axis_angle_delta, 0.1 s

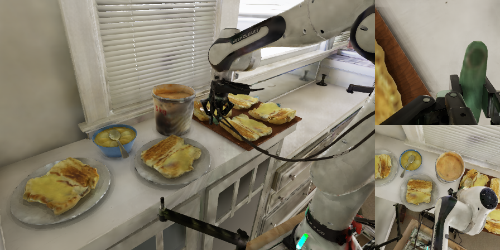R 459 119 77, -6 16 -99, 30 94 13, 21. Camera -224 604 543, 76 -41 -50, -46 -89 2

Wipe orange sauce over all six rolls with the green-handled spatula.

position: 0.2 1.2 1.0; rotation: 0.97 0.11 -0.20 1.5; gripper: 0.0
